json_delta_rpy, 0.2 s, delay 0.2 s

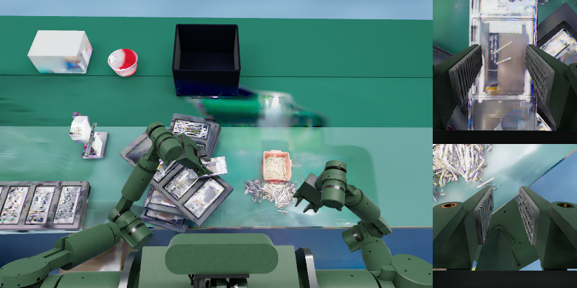R 313 -324 153, 1 0 -100, -63 -78 0, 26. L 462 26 190, 9 -44 -90, -99 -14 -4, 46. Camera -25 16 1219, 49 -2 -87, -1 -100 2

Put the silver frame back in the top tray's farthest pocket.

{"right": {"grip": 0.33}, "left": {"position": {"x": 31.6, "y": 78.8, "z": -6.8}, "rotation": {"roll": 0.6, "pitch": 0.9, "yaw": 12.6}, "grip": 0.66}}
